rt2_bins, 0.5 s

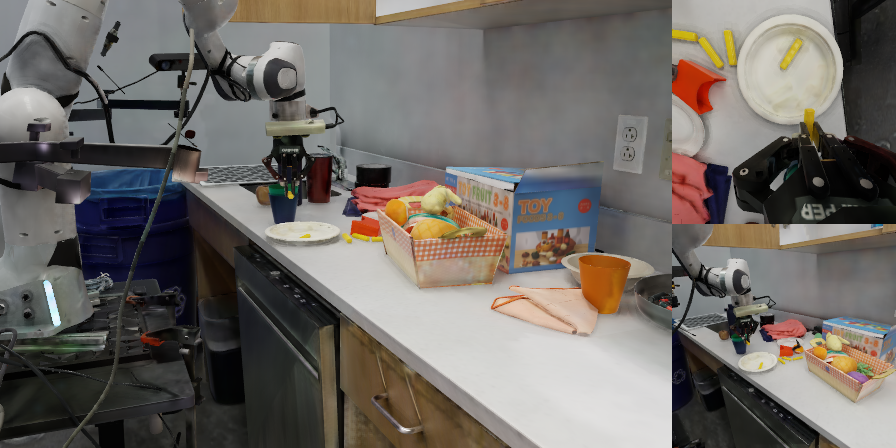R 530 307 104, 1 1 -100, -98 20 -1, 12. Camera 90 -1118 372, 36 91 -23, 93 -37 0

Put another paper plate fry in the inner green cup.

0 137 169 132 128 131 106 255
